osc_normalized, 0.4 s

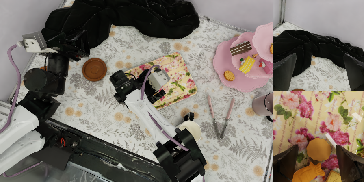R 335 0 26, 62 -45 -64, -58 -82 1, 69. L 351 299 258, 96 26 10, 20 -90 39, 86. Camera 153 2 765, 19 8 -98, 36 -93 0

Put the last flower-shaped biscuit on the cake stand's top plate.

[-0.004, -0.001, 0.000, 0.000, 0.000, 0.000, -0.61, 0.000, 0.000, 0.000, 0.000, 0.000, 0.000, -1.00]
